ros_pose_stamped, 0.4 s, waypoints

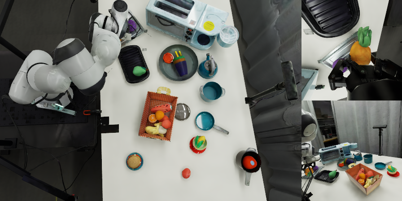R 337 395 64, -19 16 -97, -98 4 20, 74. Camera 518 -342 1285, 1 23 -97, 100 -4 0
pose: {position: {x: 0.3373, y: 0.3950, z: 0.0640}, orientation: {x: 0.683, y: -0.720, z: -0.126, w: 0.013}}
gripper: {position: 0.0743}

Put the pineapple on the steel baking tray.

pose: {position: {x: 0.3394, y: 0.3985, z: 0.0463}, orientation: {x: 0.678, y: -0.722, z: -0.136, w: 0.007}}
gripper: {position: 0.0338}
